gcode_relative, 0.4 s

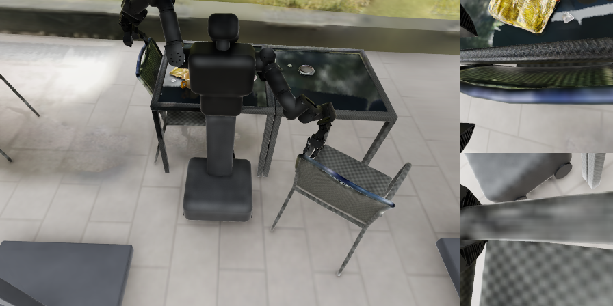R -189 -540 -104, -13 22 -97, -53 -84 -12, 27. L 404 541 221, 32 -14 -94, -2 99 -15, 94. Camera -1376 -23 1299, 64 -2 -76, 1 -100 4

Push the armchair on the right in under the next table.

T1 G91 G1 X-0.8 Y1.5 Z0.6 A0.2 B0.1 C0.1 S23.7
T2 G91 G1 X0.0 Y0.0 Z0.0 A0.0 B0.0 C0.0 S94.3
